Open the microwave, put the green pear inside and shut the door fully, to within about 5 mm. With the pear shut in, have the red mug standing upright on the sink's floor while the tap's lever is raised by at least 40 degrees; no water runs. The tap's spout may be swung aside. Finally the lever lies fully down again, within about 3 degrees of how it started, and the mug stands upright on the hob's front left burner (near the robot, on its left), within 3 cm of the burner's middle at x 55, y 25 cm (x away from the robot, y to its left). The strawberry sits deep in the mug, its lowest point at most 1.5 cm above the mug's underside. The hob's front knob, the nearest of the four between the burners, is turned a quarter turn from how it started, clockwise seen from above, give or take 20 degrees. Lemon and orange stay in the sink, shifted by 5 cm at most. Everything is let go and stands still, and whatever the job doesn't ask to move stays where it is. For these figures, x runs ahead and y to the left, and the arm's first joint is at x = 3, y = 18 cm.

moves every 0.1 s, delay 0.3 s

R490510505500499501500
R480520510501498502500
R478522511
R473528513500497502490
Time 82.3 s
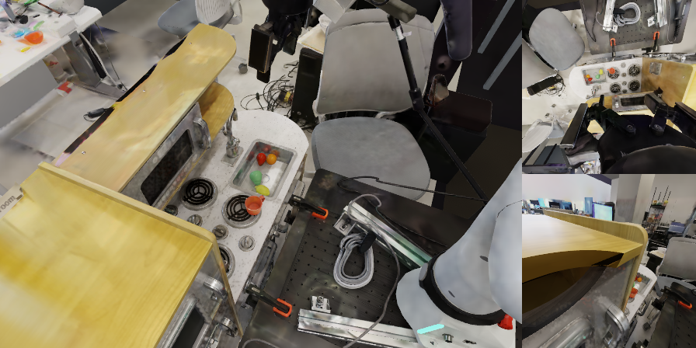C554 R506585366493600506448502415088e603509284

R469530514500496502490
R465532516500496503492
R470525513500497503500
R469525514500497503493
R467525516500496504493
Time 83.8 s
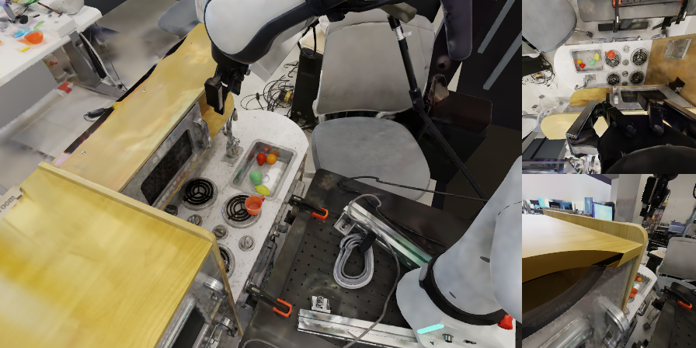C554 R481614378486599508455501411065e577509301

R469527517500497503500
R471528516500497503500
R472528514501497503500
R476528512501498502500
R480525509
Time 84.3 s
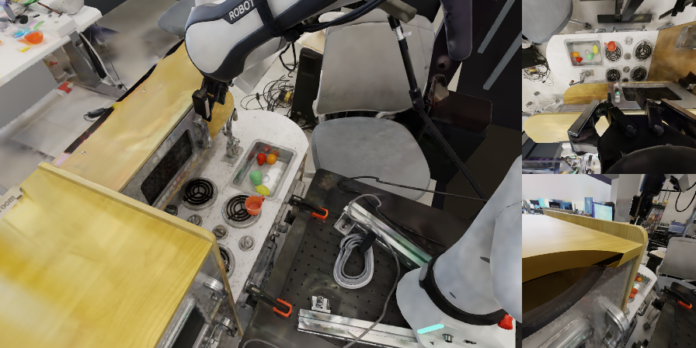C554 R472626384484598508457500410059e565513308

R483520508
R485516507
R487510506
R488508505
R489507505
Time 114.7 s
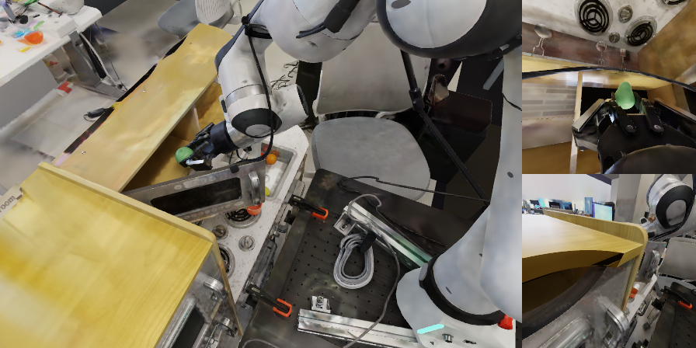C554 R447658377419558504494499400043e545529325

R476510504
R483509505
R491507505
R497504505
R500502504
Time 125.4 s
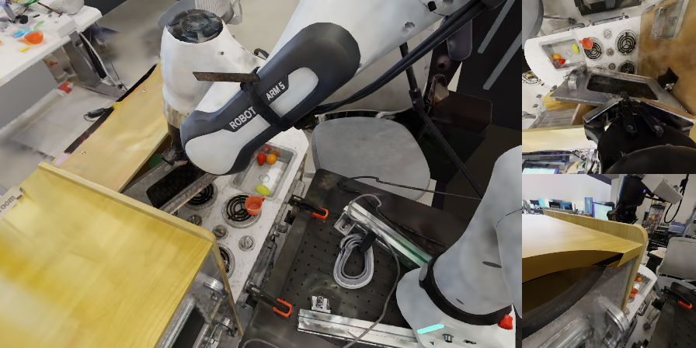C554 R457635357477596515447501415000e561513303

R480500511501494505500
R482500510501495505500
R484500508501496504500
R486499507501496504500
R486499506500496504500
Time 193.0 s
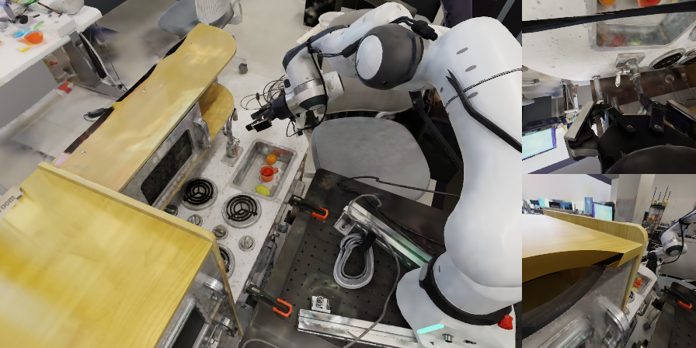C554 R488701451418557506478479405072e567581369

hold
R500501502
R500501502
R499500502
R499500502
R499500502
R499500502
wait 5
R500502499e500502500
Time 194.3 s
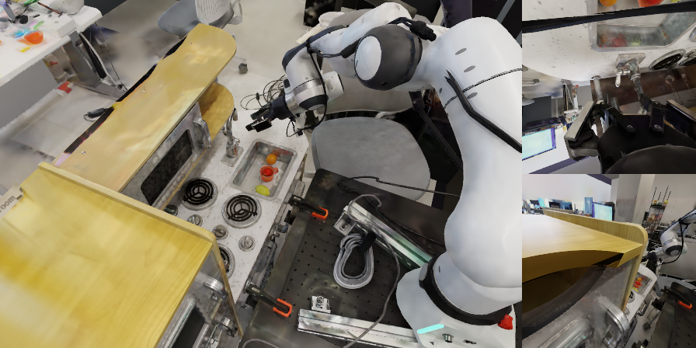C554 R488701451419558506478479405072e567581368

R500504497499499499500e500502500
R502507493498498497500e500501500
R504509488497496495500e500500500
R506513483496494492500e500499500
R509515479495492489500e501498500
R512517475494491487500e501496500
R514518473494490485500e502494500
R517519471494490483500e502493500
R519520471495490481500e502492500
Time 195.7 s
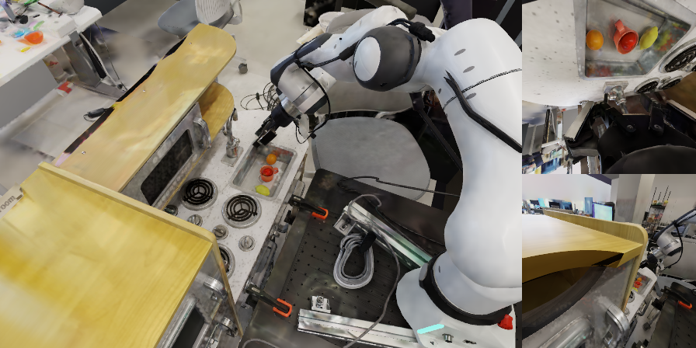C554 R494712438437576484490472405072e567581368

R524506480503490480500e506483500
R523502482505490481500e507482500
R522499484506491482500e508480500
R519496486507491484500e508480499
R516494488508491485500e508480499
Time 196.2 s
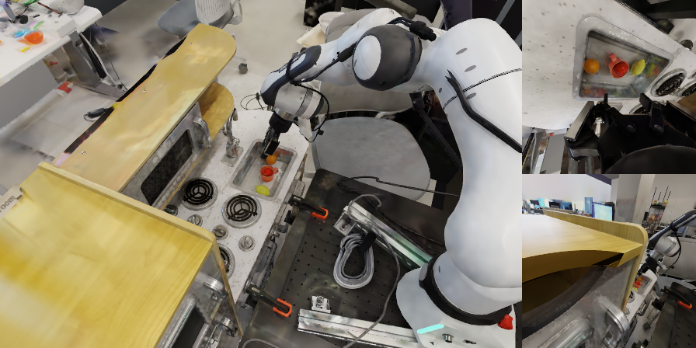C554 R501719431460589477495473404072e566581368

R513492489509491487500e508480499
R511491490510491488500e508480499
R508490491510491490500e508480499
R506489491510491492500e508481499
R503488492510492494500e508481499
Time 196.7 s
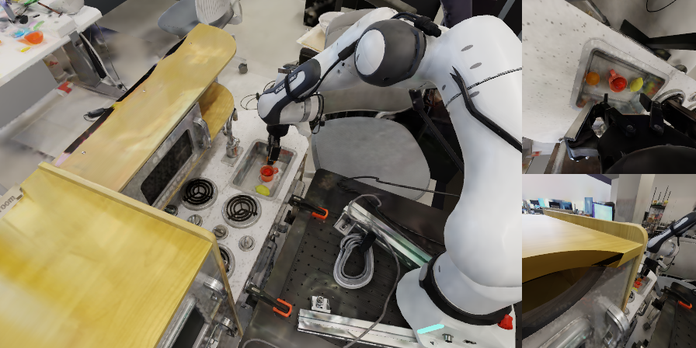C554 R507723428485597482502482402072e566579368

R502487492509492495500e508482499
R500486492508493496500e508482499
R499486492508494497500e508483499
R499486493507495499500e508483499
R499487493505495500500e508484499
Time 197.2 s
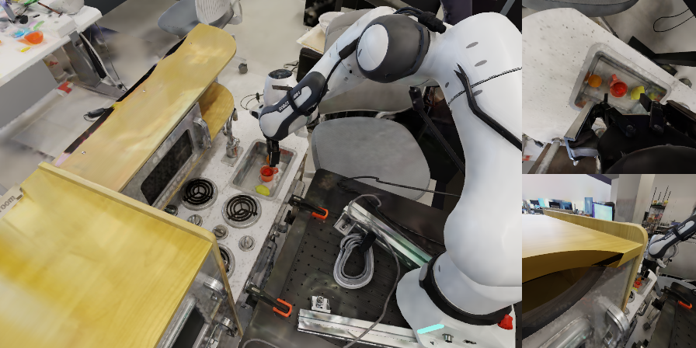C554 R509723427498600492510492401072e566578368

R500487493504496500500e508485500
R500487494503497501500e508486500
R500487494502498501500
R500488494
R499488494
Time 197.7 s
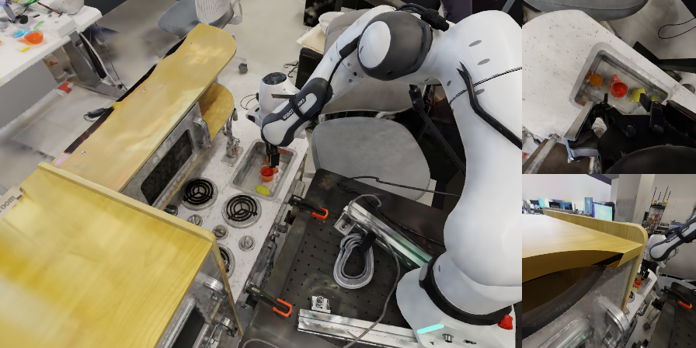C554 R509723426502600498514498401072e567576368

R500490494
R501493493
R501497494
R501500496
R500502499
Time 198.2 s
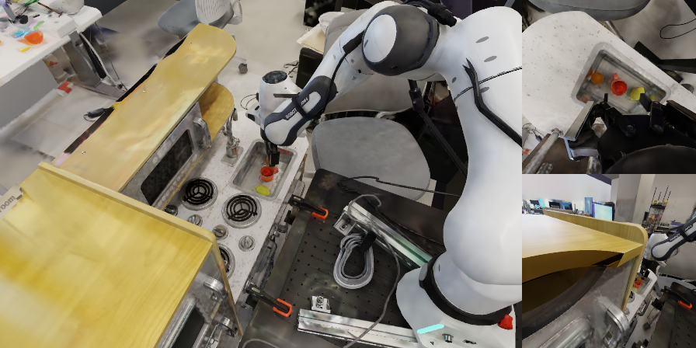C554 R508720426501600500515500401072e568574368

R499502501
R499502502
R499502502
R499502502
R499502502
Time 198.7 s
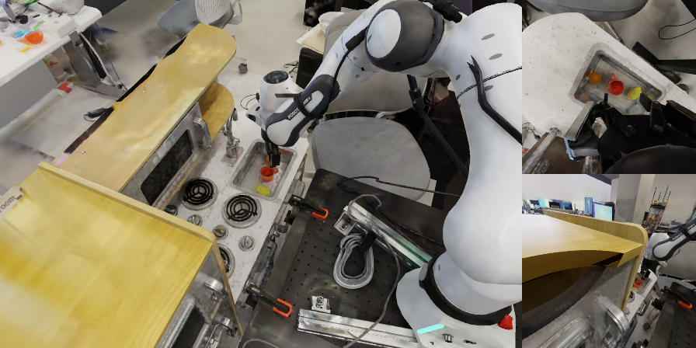C554 R509719425501600499516499401072e569572368

R499502502
R499502502
R499502502
R499502502
R499502502
R499502502
R499502502
R499502501
R499502501
R499502500
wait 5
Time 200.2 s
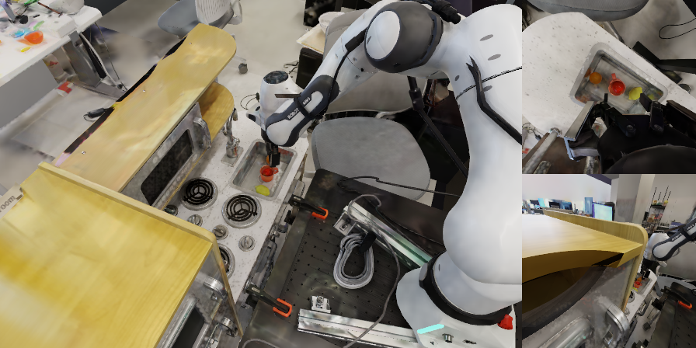C554 R509719425500600500515499401072e568573368

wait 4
R497512502500500500505
R493525503500500500505
R491535504500500500507
R490542505
R491541505
R493537506
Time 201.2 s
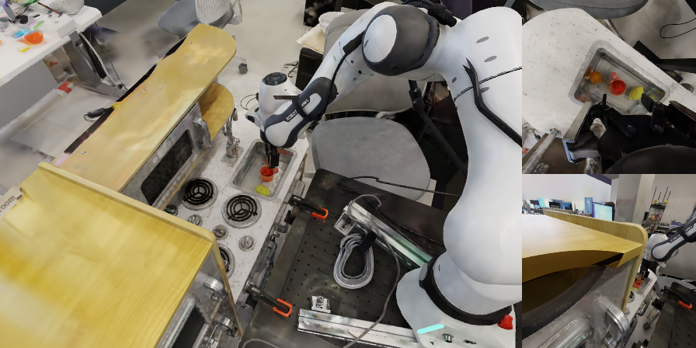C554 R507722425500600500516499401077e567576368

R496529507
R497523507
R498518507
R499516506
R499515505
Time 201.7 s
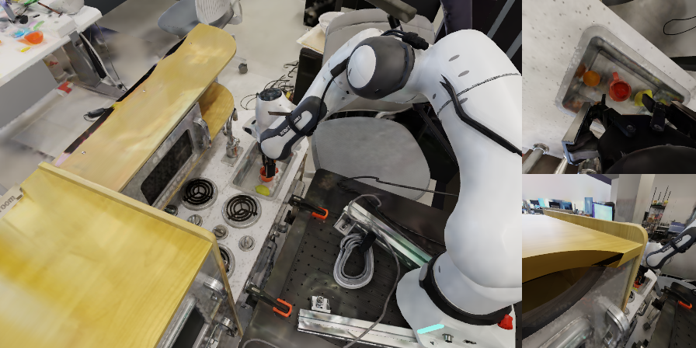C554 R505735425501600499515499401080e564588368

R499516504
R499515504
R499514503
R499510503
R499506503
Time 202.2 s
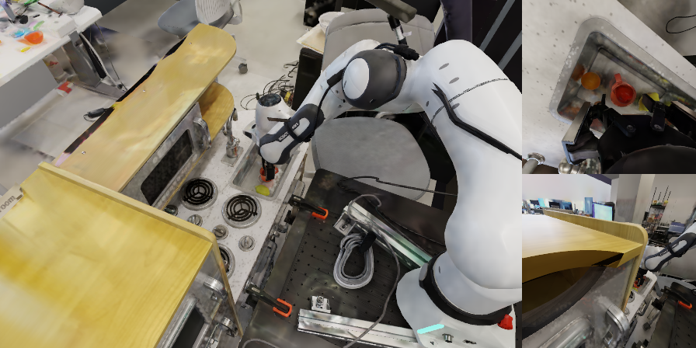C554 R505740426501600499514499401080e563593368

R499503504
R500502504
R500501503500498500460
R500501501500499500460
R500501499500500500460
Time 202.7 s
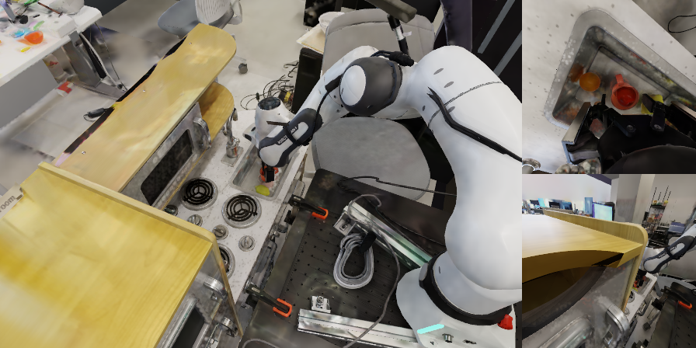C554 R505743426501600500515499401080e563596367

R500501499500500500460
R500500499500500500460
R500501499499500500460
R500500499499501500460
hold
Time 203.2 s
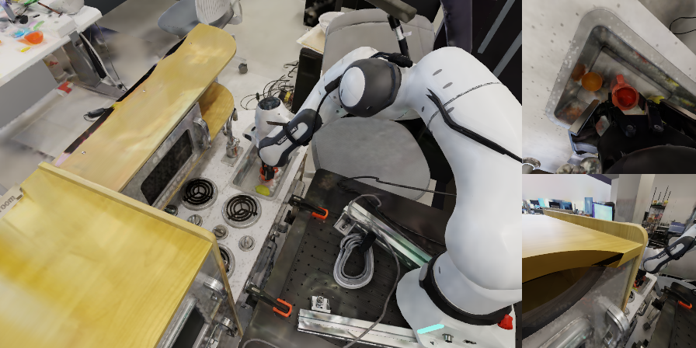C554 R505743427501600500516500401057e563597367

hold
hold
hold
R502487498
R504473497
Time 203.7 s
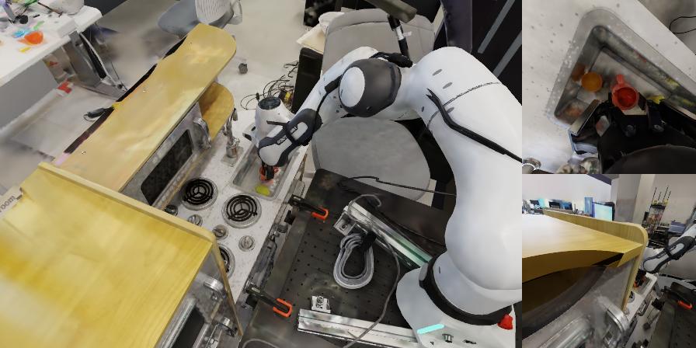C554 R505743427501600500516500401057e563597367

R507456495
R510441492
R515431487
R519426481
R518442479
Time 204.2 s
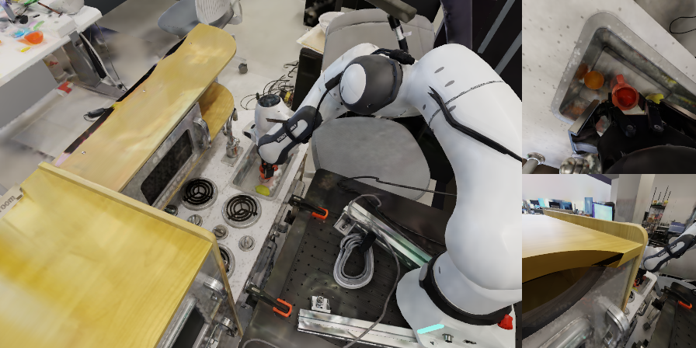C554 R504741428500600500516500401057e563595367

R516460479
R513476480
R509486482
R506491485
R504495488
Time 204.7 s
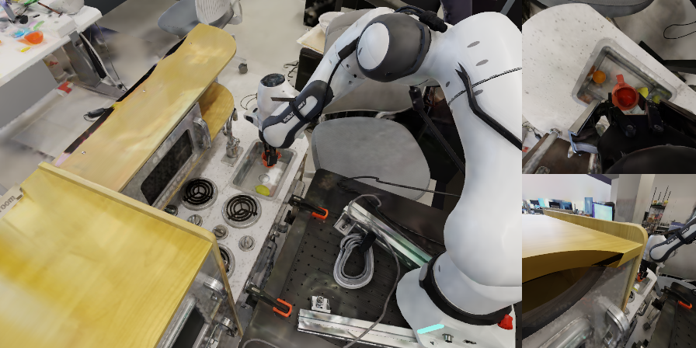C554 R507723428500600501517501401057e566577368

R502499491
R500502495
R499503499
R498503501
R499502503
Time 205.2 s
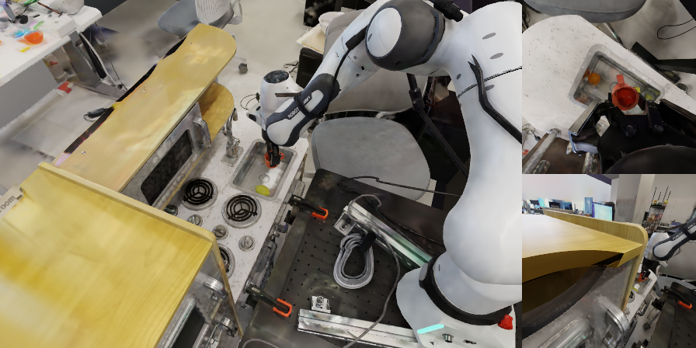C554 R509719423501600499515499401057e568572367

R499502504
R499502503
R499502503
R499502503
R499502503
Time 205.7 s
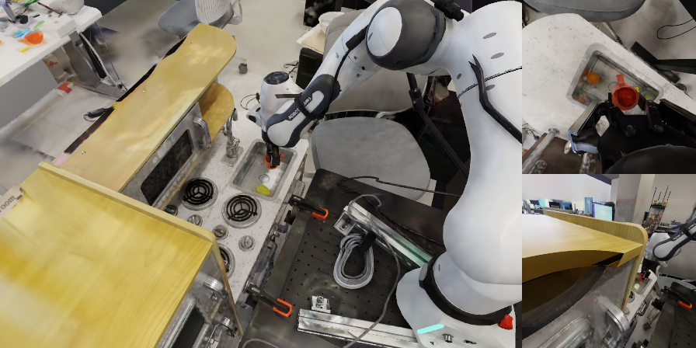C554 R509719423501600499515499401057e568571367

R499502503
R499502502
R499502502
R499503501
R499503501
R500503500
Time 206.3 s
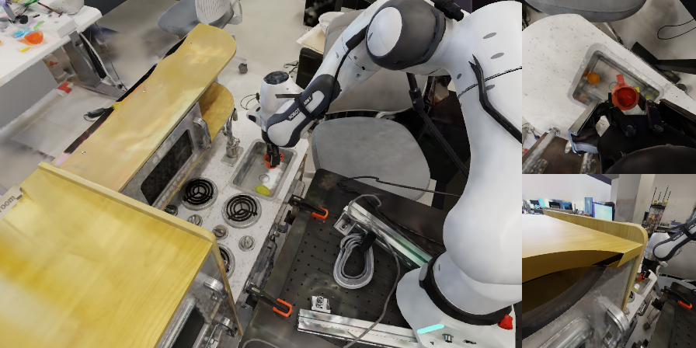C554 R509719423501600499515499401057e568571367

hold
hold
hold
hold
hold
R499488489500498500490
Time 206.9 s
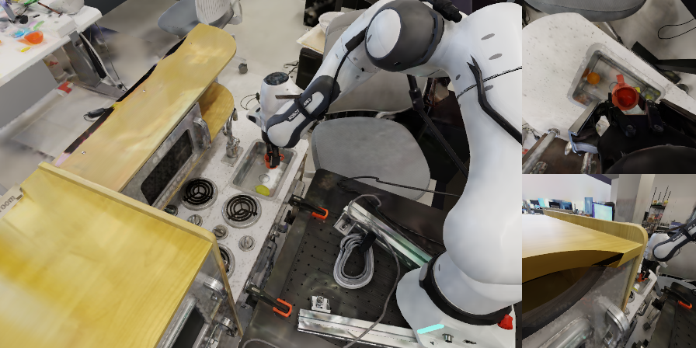C554 R509719423501600499515499401057e568572367

R497476477500496500490
R495472464500495500490
R495468453500494500490
R497468447500494499490
R501474458500496498490
R501480457500496498490
R499484455501496498490
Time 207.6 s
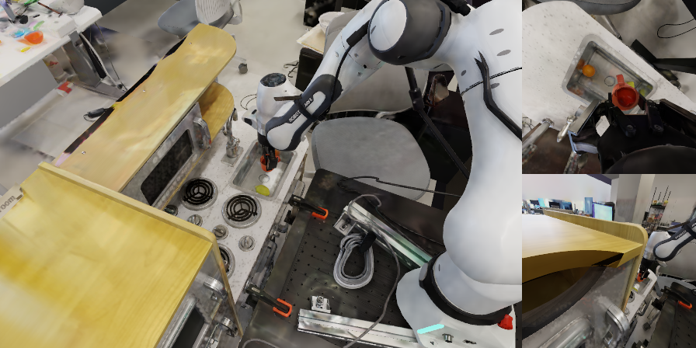C554 R505716416499600500520500402057e568568366

R497487450501495499490
R500489460501496498490
R500489460501496498490
R499488460501496498490
R497488455501495498490
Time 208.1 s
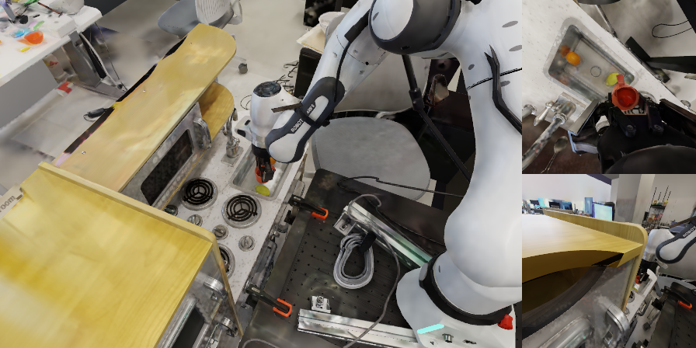C554 R501712403498600499525499403057e565561363

R500488465501496498490
R498488464502496498490
R496488463502495498490
R494489458502494498490
R497489467502496498490
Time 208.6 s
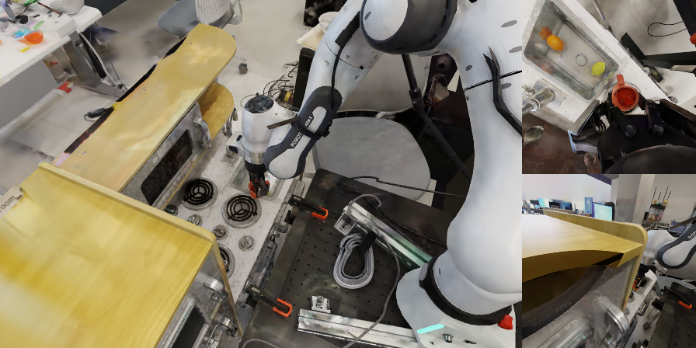C554 R496712388499600498531498405057e560557360

R495489467502495498490
R492488467502495499490
R489488462502494499490
R493489470502495499490
R491489470502495498490
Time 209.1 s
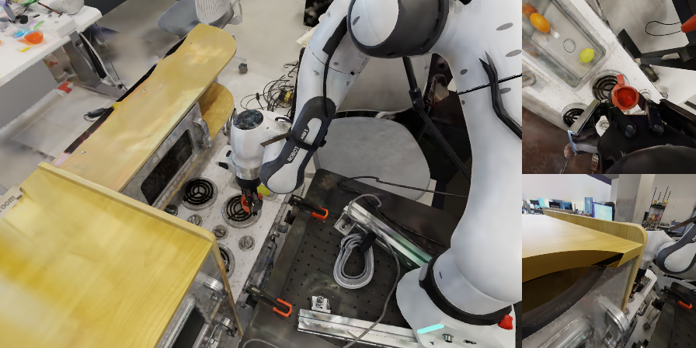C554 R489712374499600498538499408057e553555356

R488489470502494499490
R485489466502493499490
R490490473502495499490
R487489471502495499490
R485489469502494499490
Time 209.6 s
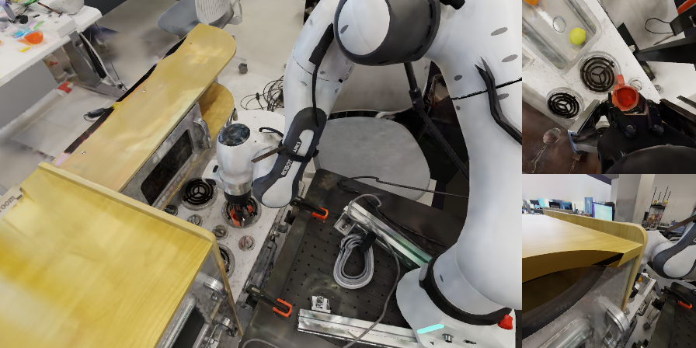C554 R483711363499600498544499410057e547554352

R481489466502493499490
R486490474502495498490
R485492474502496498490
R483494474502497498490
R480496470502497497490
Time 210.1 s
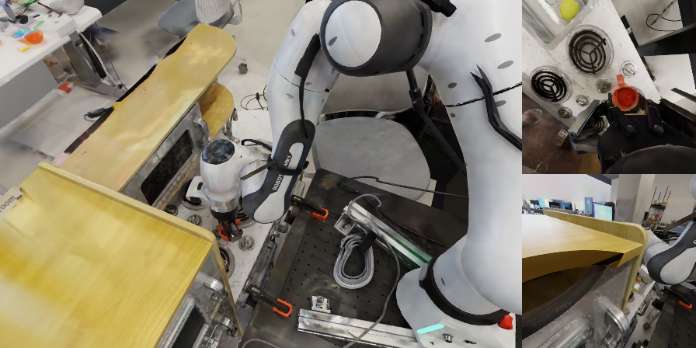C554 R473710349498600498552499415057e541554347

R485497477502498497490
R488510481502499497490
R491522485
R496530492
R499534497
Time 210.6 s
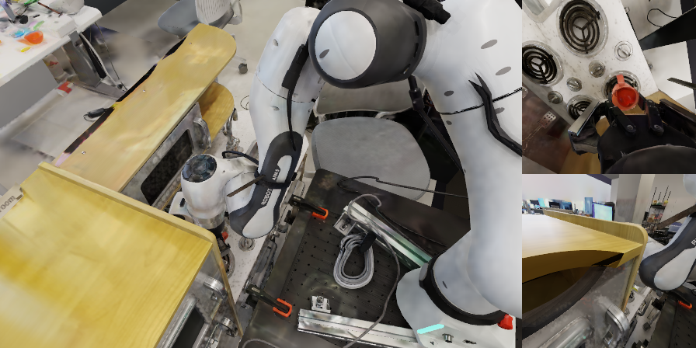C554 R465709338498600499556500417057e535554342

R500530502
R499524503
R498517504
R498513503
R498508502
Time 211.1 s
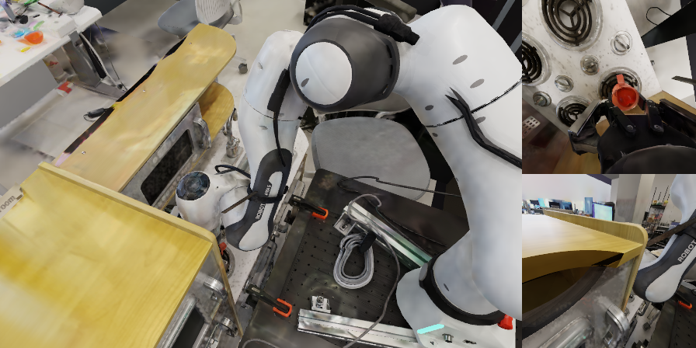C554 R464717334501600499556499417057e530560340

R498504502
R498502501
R499500502
R500501501501500500517
R500501501501500500517
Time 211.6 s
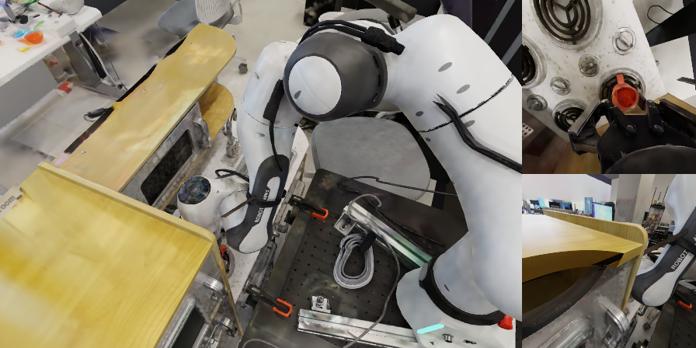C554 R464722335501600499556499417057e529565341

R500501501501500500517
R500500501501500500511
hold
hold
hold
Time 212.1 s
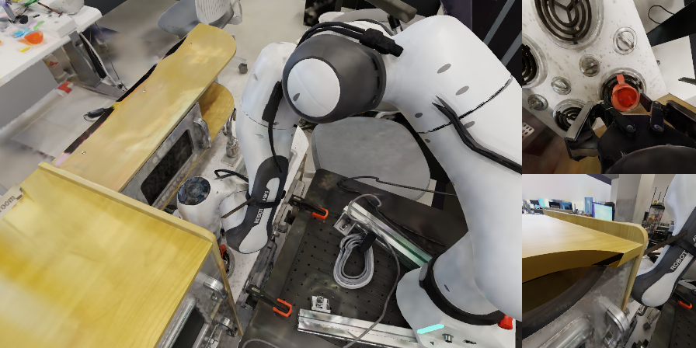C554 R464722335501600500556499417073e528565340

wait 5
R501491500
R501483500
R501474500
R503468498
R509457496
R515450495
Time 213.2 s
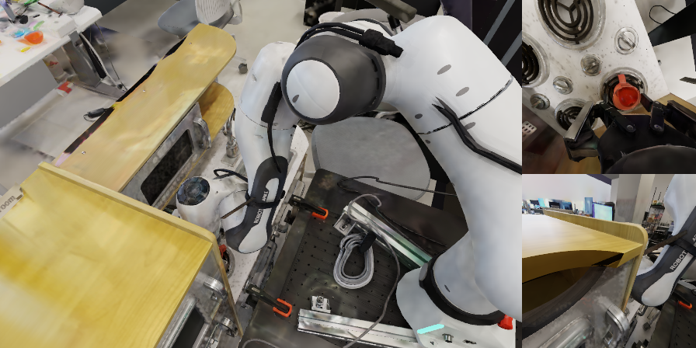C554 R463722335500600501556500417074e528564340

R518459495498501497500
R518471496498501497500
R517484496498500496500
R515492495498500496500
R513495494498500496500
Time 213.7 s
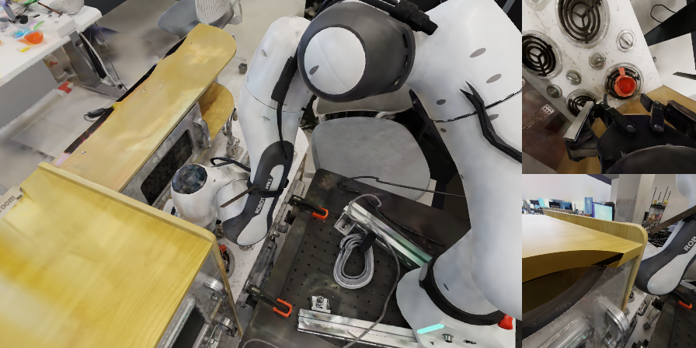C554 R461710336497600501556503417074e532556339

R511495495498500497500
R508495497
R505495500
R503497501
R501498500
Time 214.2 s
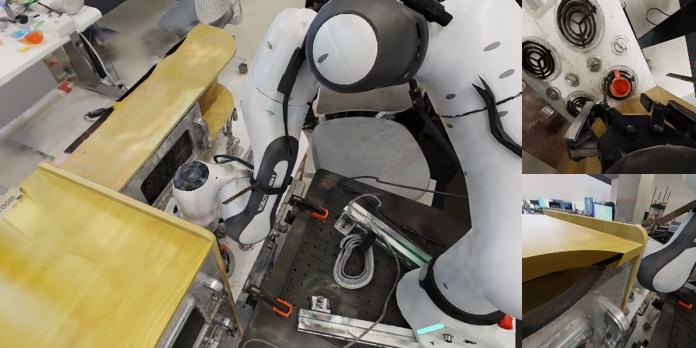C554 R464707334499600500555501417074e534552339

hold
hold
hold
hold
hold
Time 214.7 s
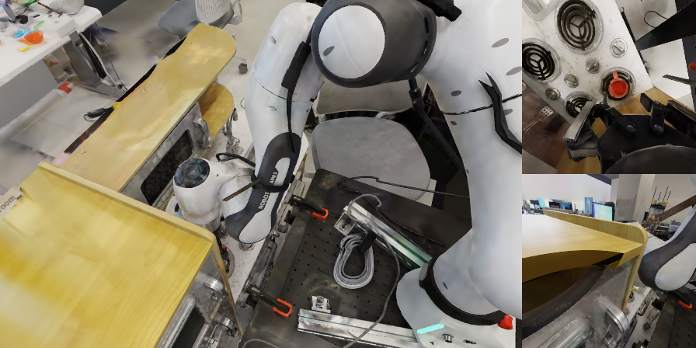C554 R465706334500600500556500417074e535551339

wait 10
R499502501500501500500e499501500
R500502501500504500500e499501499
R502503501500508500500e498501499
R505504502500514499500e498501498
R507506502499519499500e497501497
R510507502499524499500e497500496
R512507501499528499500e496500496
R513507501499532499500e497499495
R515507501499535499500e497498495
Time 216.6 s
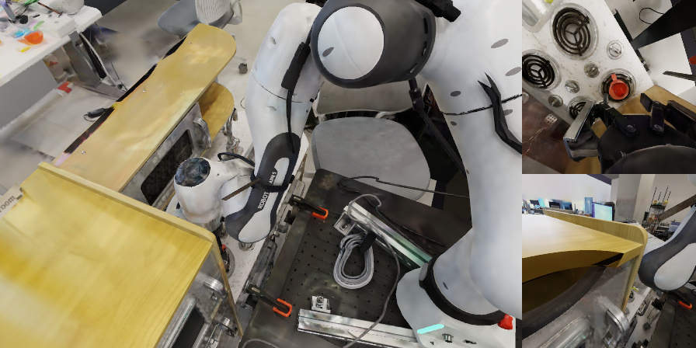C554 R466706335502600499545499411074e535551339

R516507502499538499500e497497494
R517506503500541499500e497496493
R518505504500543499500e497495493
R518504506501545499500e497494492
R519503507501546500500e498493492
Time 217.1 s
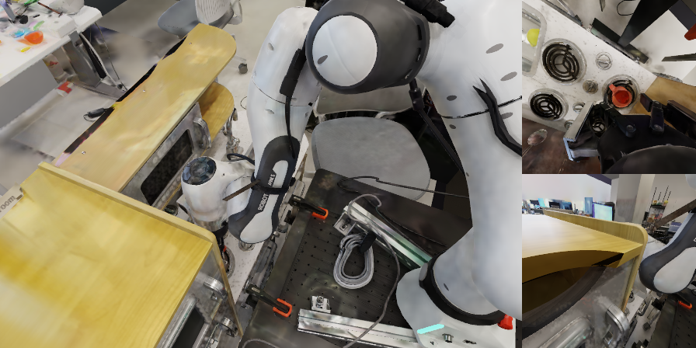C554 R470709337503600497511497401074e534551338

R519501508501547500500e498492491
R519499509502547500500e499491491
R519498509502547499500e499490490
R519496509502546499500e499490490
R518496510502545500500e499490490
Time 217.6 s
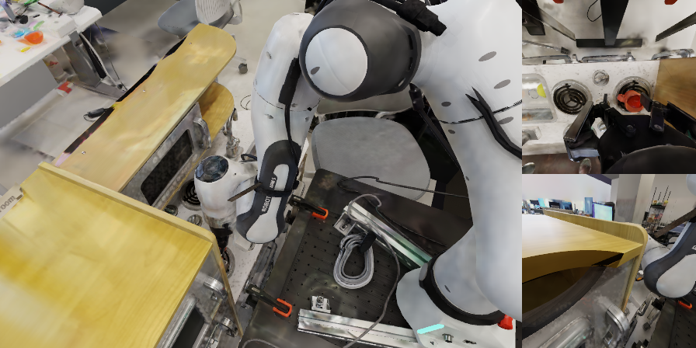C554 R476713340503600496452498413074e532551337

R518495510502544500500e500490490
R518495510502542500500e500490491
R517495509502539500500e500491492
R516495508503536500500e500491492
R515495507502532501500e500492492
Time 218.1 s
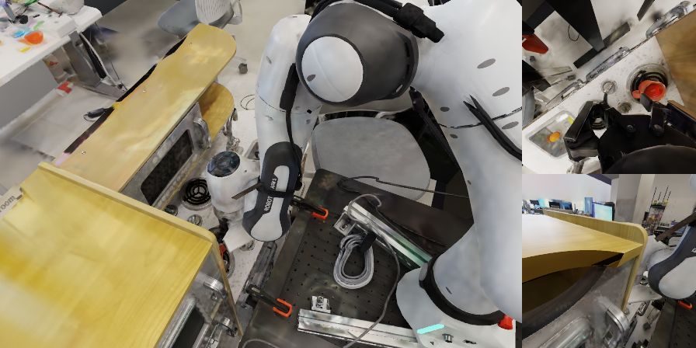C554 R481713345502600496412500452074e531550335

R514495505502528501500e500492493
R512495504502523501500e501493494
R511495502501519501500e501493495
R509495500501513500500e501493495
R508495498500508500500e501494496
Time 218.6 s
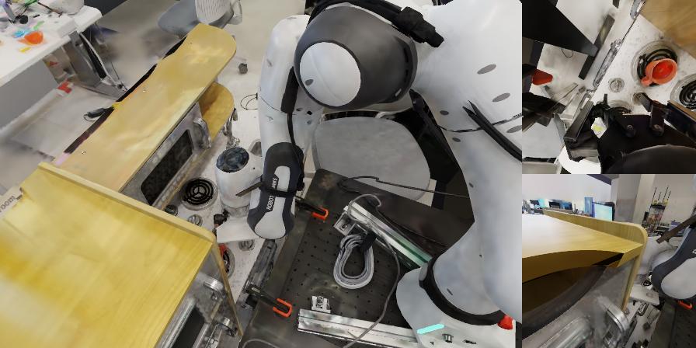C554 R485713350500600499400500491074e531549333

R507495497500505500500
R506496496500504500500
R506496496
R506496496
R505496497
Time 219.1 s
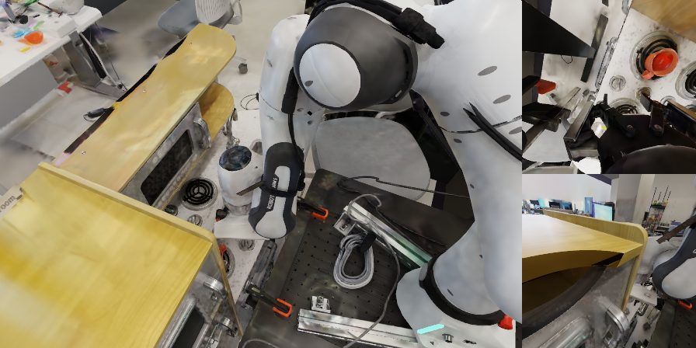C554 R486713351500600499400500503074e531549333

R504497498
R502498499
hold
hold
hold
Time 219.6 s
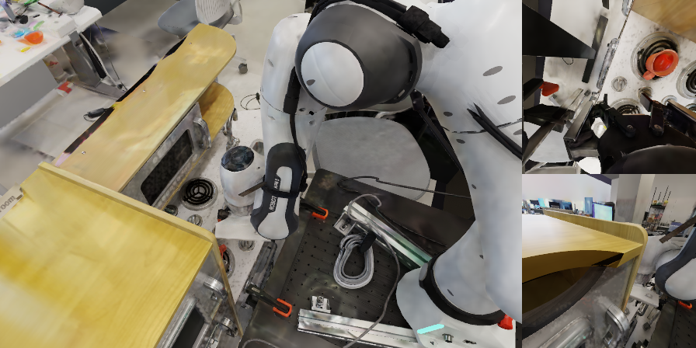C554 R487712350500600499400500505074e531548332

hold
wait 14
R499508500500500500466
R499514500500500500466
R498520500500500500460
R498524500500500500460
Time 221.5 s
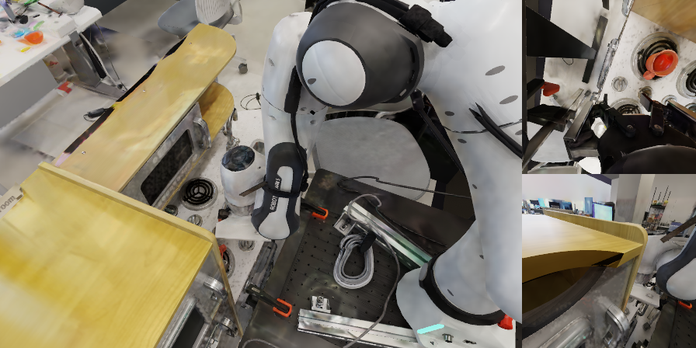C554 R488712350500600499400500506072e531548332

R498526501500500500469
R498527501500500500479
R498524501500500500489
R498522501
R498519502
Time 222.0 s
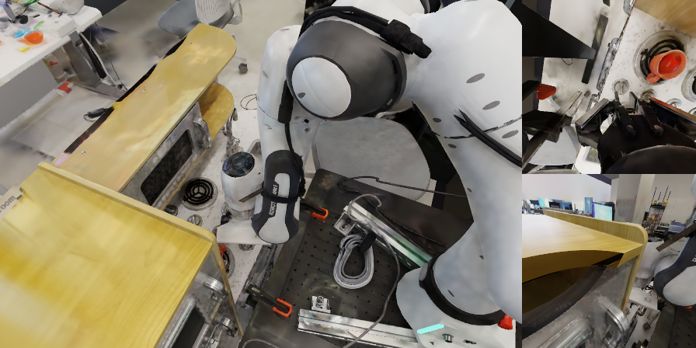C554 R488716349500600499400500505030e529551332

R498516502
R498512502
R498512501
R499512501
R499510500
